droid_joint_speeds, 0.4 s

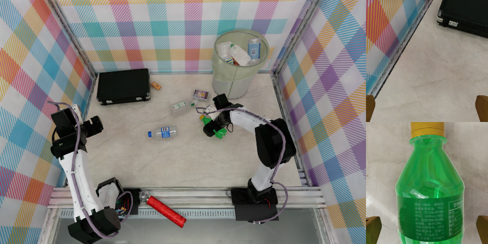R joints 22 101 63 -34 -6 -19, 342 -149 47, 25 21 -95, 67 -74 1, 88. L joints 25 50 59 -53 1 0, 235 415 253, 65 30 -70, 42 -91 0, 92. Camera -159 -1 970, 50 1 -87, 0 -100 -2

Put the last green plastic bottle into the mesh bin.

[0.00, 0.02, -0.01, 0.03, 0.00, -0.01, 0.27, 0.00, 0.00, 0.00, 0.00, 0.00, 0.00, 0.01]
